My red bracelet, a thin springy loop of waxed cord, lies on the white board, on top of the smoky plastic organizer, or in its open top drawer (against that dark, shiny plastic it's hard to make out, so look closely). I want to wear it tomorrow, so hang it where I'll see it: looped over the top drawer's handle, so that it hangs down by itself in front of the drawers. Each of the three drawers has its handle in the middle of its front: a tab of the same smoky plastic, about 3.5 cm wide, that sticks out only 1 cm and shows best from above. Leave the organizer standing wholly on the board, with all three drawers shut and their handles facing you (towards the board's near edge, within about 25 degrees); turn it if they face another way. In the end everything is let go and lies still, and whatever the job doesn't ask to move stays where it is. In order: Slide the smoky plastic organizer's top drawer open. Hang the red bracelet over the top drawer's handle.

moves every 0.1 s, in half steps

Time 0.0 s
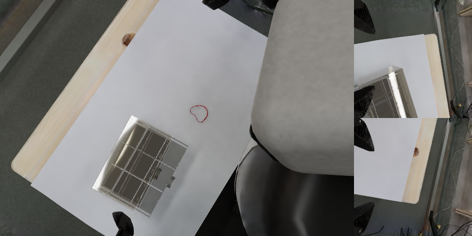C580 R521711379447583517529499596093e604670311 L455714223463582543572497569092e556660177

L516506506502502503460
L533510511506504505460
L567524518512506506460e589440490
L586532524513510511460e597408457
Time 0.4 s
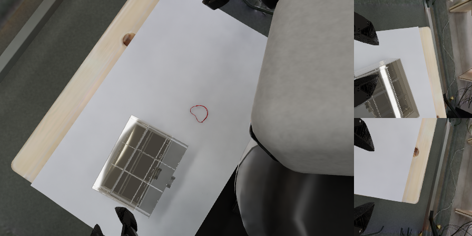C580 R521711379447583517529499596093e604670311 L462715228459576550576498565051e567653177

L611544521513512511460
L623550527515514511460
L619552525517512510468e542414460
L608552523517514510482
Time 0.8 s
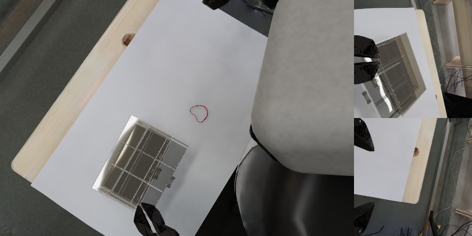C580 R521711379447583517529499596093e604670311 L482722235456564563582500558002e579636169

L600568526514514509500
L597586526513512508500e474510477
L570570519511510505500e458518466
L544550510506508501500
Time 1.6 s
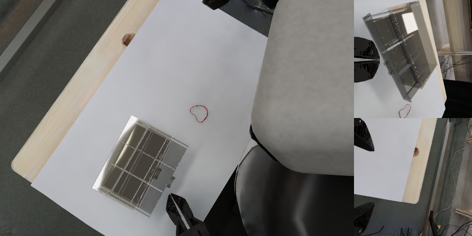C580 R521711379447583517529499596093e604670311 L499737240457554572586500551000e574637163

hold
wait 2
L489500505
L480500510500502500500
L467498516e456512470
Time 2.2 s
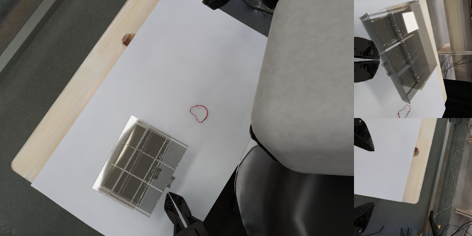C580 R521711379447583517529499596093e604670311 L496738241458555572586500551000e572638163

L463498517e446512462
L463498524
L457496529
L456494524
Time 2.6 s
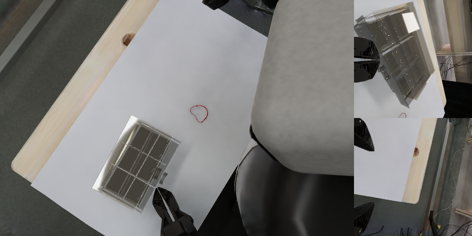C580 R521711379447583517529499596093e604670311 L489738244458555572587500550000e564642159

L462494520e462516488
L473496514e463510482
L482498513
L491498509
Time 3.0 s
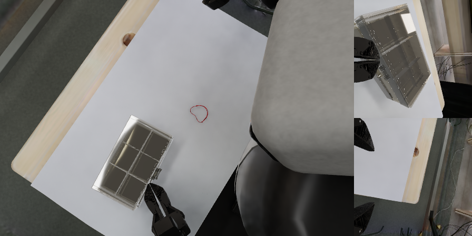C580 R521711379447583517529499596093e604670311 L484738247458555572587500550000e559644157

L494498505
L506498498
L517498493
L529500486e501482484
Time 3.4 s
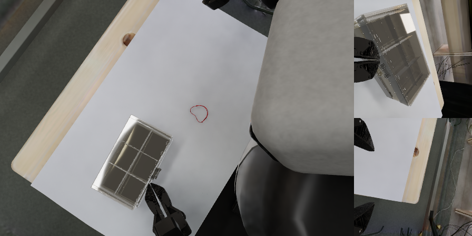C580 R521711379447583517529499596093e604670311 L485737247458554573587500550000e560643157

L536502482e503480483
L525504487
L511502495
hold
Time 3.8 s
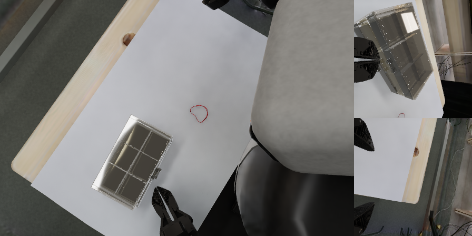C580 R521711379447583517529499596093e604670311 L489737244458554573587500550000e560641155

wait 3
L505502506498510504514
L511502512494518509513
L521506519488532514511
L529508526486544518500
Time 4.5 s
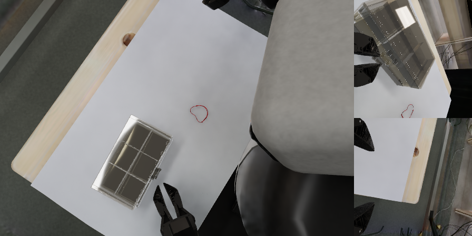C580 R521711379447583517529499596093e604670311 L493738247467556576594510534011e555641152

L531508532485550521500
L535508534482554523500
L538508536482556523500
L537506538483556524500
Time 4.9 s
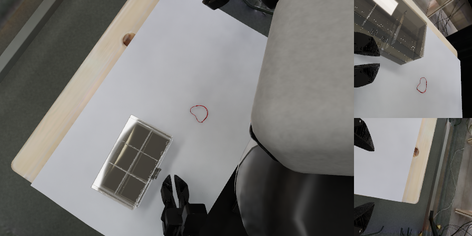C580 R521711379447583517529499596093e604670311 L500740252485562577597526498012e545642149

L534508537483556524500
L532508538482556523500
L529506541482554523500
L529504543485554523500
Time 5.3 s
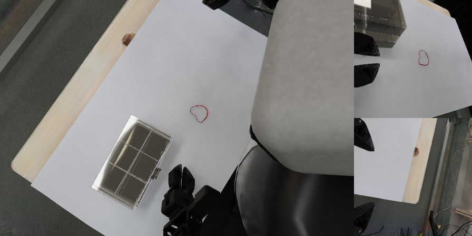C580 R521711379447583517529499596093e604670311 L508743260506573568578539451012e532647150

L527506545485556523500
L523508542483556524500
L519504548483554524500
L521504549485554523500
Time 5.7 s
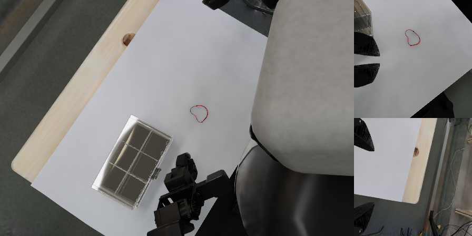C580 R521711379447583517529499596093e604670311 L513746267517584552544541420012e522654158

L518504556485556523500
L516508553483556524500
L512504558485554523500
L512506558485554523500
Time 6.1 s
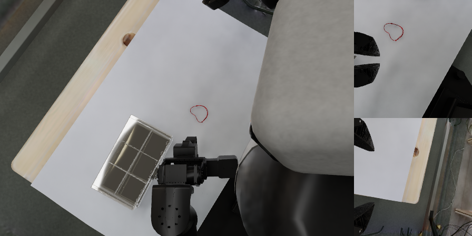C580 R521711379447583517529499596093e604670311 L517748276519593532501532405012e513663173

L509506557485556523500
L509506557482556523500
L506506560483556524500
L509506560485556523500
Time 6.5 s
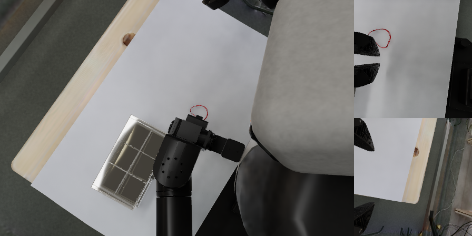C580 R521711379447583517529499596093e604670311 L519749286512599512458516411012e505669194

L509506553484550522500
L506506550485546521500
L504504536491534514500
L501502526494522509500
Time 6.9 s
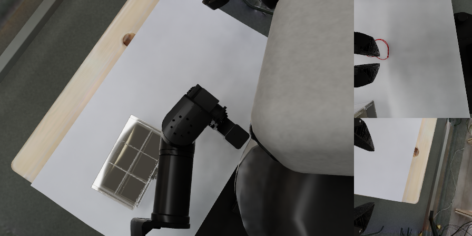C580 R521711379447583517529499596093e604670311 L520751293502600501433502425012e501669213

L500502510496510505500
L500498507e489496513
Le491496504
L496500501
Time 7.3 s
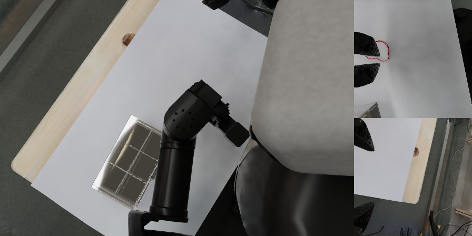C580 R521711379447583517529499596093e604670311 L520751295500600500431500428012e500668216

hold
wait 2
L499516498
L499530496
L499530496498502501500
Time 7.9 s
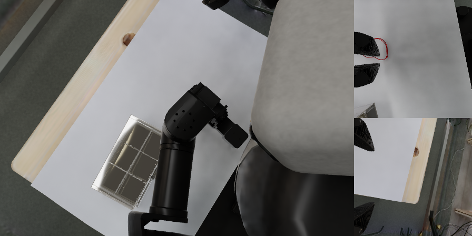C580 R521711379447583517529499596093e604670311 L519755294500600500431500427012e500668216

L502524499
L504518502
L504516502
L502508503e489496505
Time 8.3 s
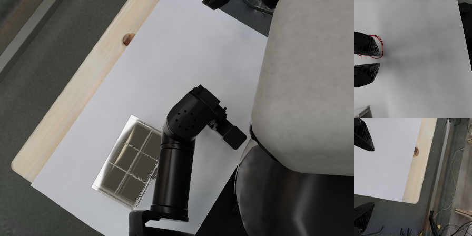C580 R521711379447583517529499596093e604670311 L520758293500600500431500428012e501668217

L502502503e488496504
hold
hold
hold
hold
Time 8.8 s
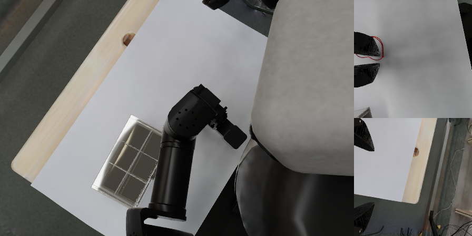C580 R521711379447583517529499596093e604670311 L520759294500600500430500428012e499668217

L500500500502500499488
L501500502502500499488
L500500500500500500493
hold
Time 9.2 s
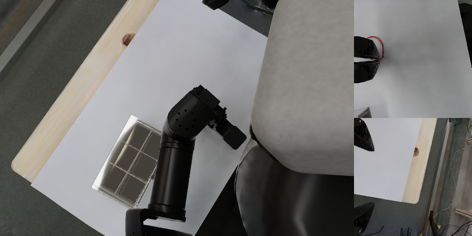C580 R521711379447583517529499596093e604670311 L520759294500600500431500428002e499668217

L501488502
L501476502
L501464502
L498460501
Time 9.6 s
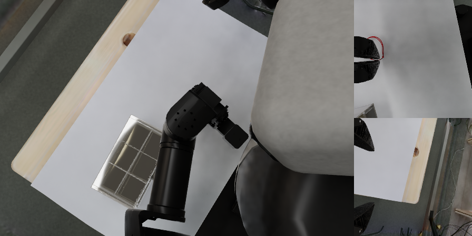C580 R521711379447583517529499596093e604670311 L520753294500600500430500428002e498667216

L500464503
L500470500e480492497
L499484498e483492497
L494496499
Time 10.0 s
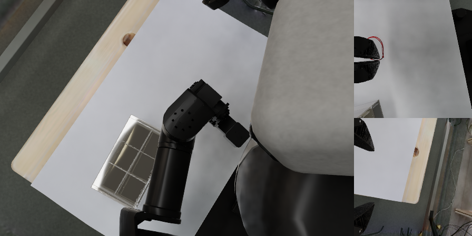C580 R521711379447583517529499596093e604670311 L520748294500600500431500428002e496667215

hold
hold
L500500493506492501499
L501498487512486499499
L503498473519474496499
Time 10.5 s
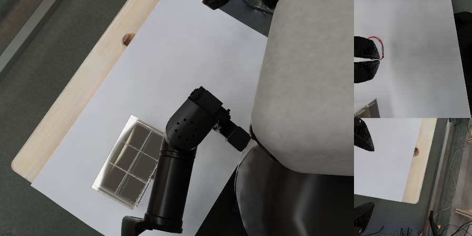C580 R521711379447583517529499596093e604670311 L519748293500600507436505423002e497667208

L499496468528462497499
L503496456532456497499
L507494451535454494499
L505496449535452494499
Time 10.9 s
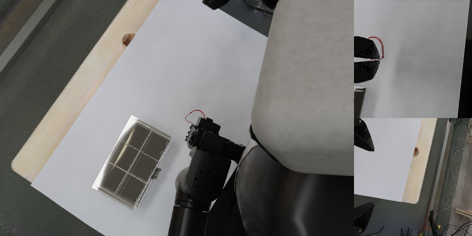C580 R521711379447583517529499596093e604670311 L518747287495595532464528411002e505666184

L504496448534452495499
L505496449534452495499
L503498449535452494499
L498500450534452495499
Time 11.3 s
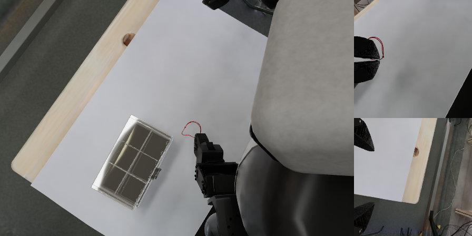C580 R521711379447583517529499596093e604670311 L517744279482583553497554416002e518660166

L494502450532452497499
L493502453534452495499
L491502457534452495499
L485502459534452495499
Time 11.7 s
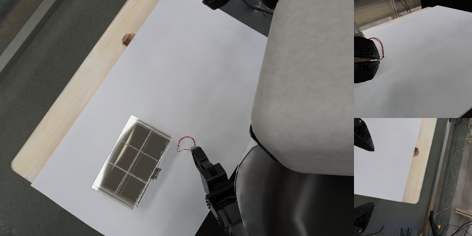C580 R521711379447583517529499596093e604670311 L514743271463567564524574437002e532656160

L482500461535452497499
L476500463535450497499
L474500464534450495499
L467498467535450497499
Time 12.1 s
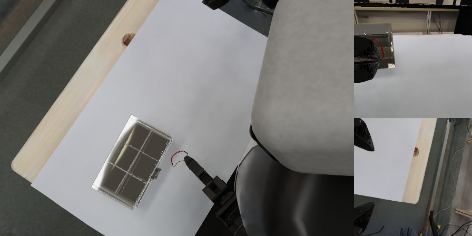C580 R521711379447583517529499596093e604670311 L509742265441550563543586472001e545655162

L465498468535450497499
L465498468535450497499
L465498468535450497499
L468500469530456498499
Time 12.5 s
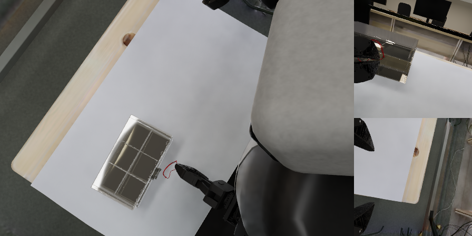C580 R521711379447583517529499596093e604670311 L502740259422536550548587512001e555655168

L470500472528460497499
L479502478520472498499
L487500485513480498499
L493502490504490499499e494506505
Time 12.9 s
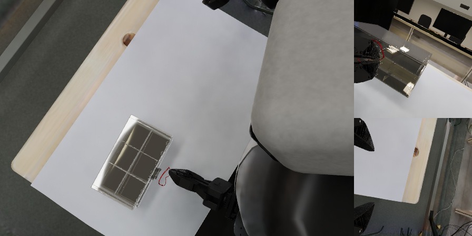C580 R521711379447583517529499596093e604670311 L498740256414531540545584531001e559656172

Le488506501
hold
hold
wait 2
L488498504
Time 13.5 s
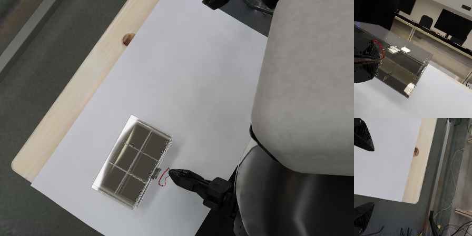C580 R521711379447583517529499596093e604670311 L498740255413531539545584532001e558657172

L475494510
L472494513
L475496510
L482502506e476512500
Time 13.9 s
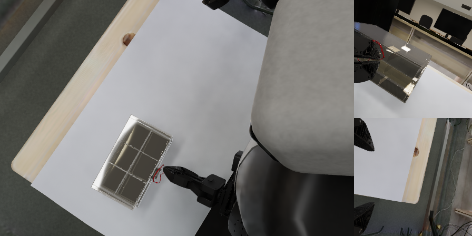C580 R521711379447583517529499596093e604670311 L494740257414531539545584532001e557658173

L485504506e474512501
L491506509
L498512504
L501510502
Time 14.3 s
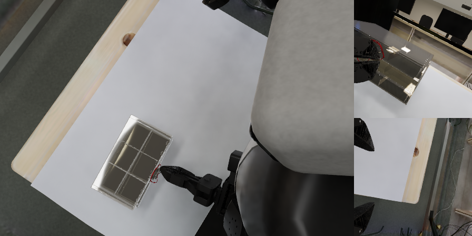C580 R521711379447583517529499596093e604670311 L492741258413531539544584531001e553660173

hold
hold
hold
hold
hold
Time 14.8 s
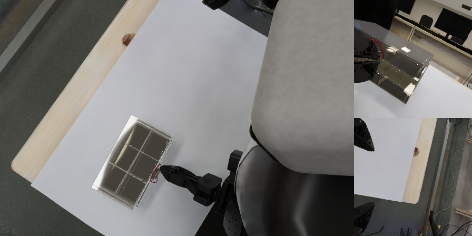C580 R521711379447583517529499596093e604670311 L492742258413531539545584532001e553660174

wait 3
L500500500501500502514
L500500500500500500511
L500500500500500500508
hold
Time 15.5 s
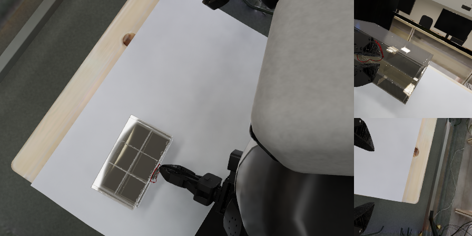C580 R521711379447583517529499596093e604670311 L492742258413531539544584532011e553660174

hold
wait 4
L509500496
L519500492
L526500489
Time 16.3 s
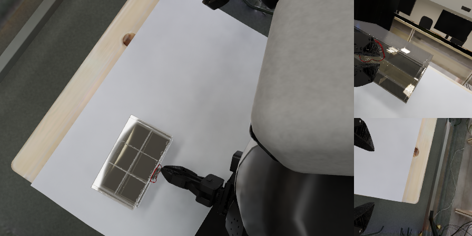C580 R521711379447583517529499596093e604670311 L494741257413530539544584532011e554660173

L528500487
L525498477
L524496468e493486473
L526490444499500498529e491476457
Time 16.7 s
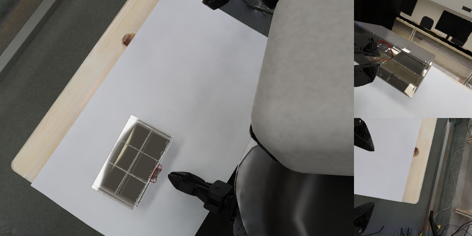C580 R521711379447583517529499596093e604670311 L498740252413530539544584533014e554657170

L530486432499502498529
L526490440499502498522
L515494455498500501508
L504494478
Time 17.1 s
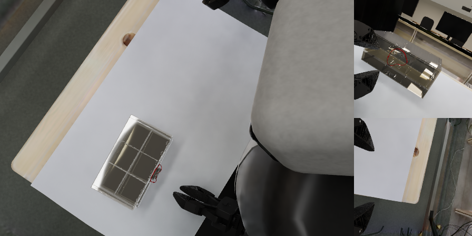C580 R521711379447583517529499596093e604670311 L503738242413531539544584532039e554652163

L500500490
L498500497
hold
hold
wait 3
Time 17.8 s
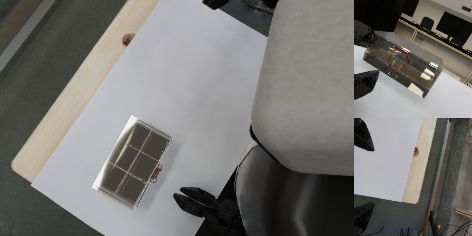C580 R521711379447583517529499596093e604670311 L503738241413531539544584532039e554652162

hold
hold
hold
hold
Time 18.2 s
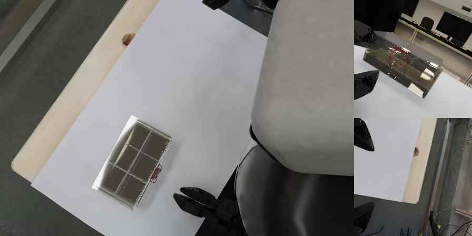C580 R521711379447583517529499596093e604670311 L503738241413531539544584532039e554652162

hold
hold
hold
hold
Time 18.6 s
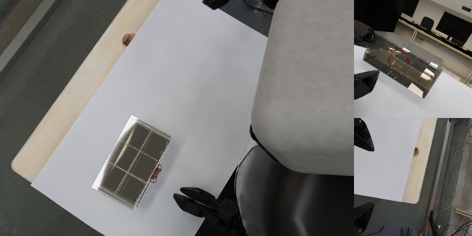C580 R521711379447583517529499596093e604670311 L503738241413531539544584532039e554652162

hold
hold
hold
hold
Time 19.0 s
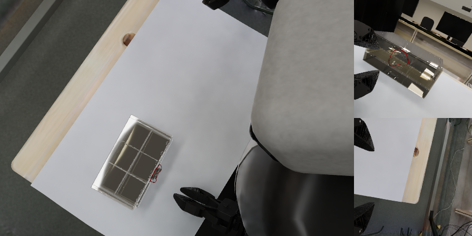C580 R521711379447583517529499596093e604670311 L503738241413531539544584532039e554652162

done
